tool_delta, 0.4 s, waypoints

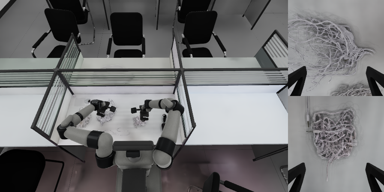R -3 1203 596, -17 99 -3, -7 2 100, 87. L -329 1203 632, -1 100 0, -23 0 -97, 89. Camera 1302, 1 83 55, 100 -1 0

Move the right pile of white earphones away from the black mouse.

R505503503500500484501 L495495502500501501500
